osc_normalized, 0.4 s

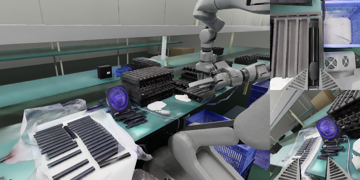R 326 55 201, 62 74 -25, 46 -61 -65, 54. L 411 -239 118, 5 -17 -98, -100 4 -5, 19. Camera -94 782 490, 71 -60 -36, -64 -77 0

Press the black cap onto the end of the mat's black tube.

[-0.002, 0.001, -0.001, 0.000, 0.000, 0.000, 0.09, -0.020, -0.063, -0.045, -0.003, 0.002, -0.003, 0.79]
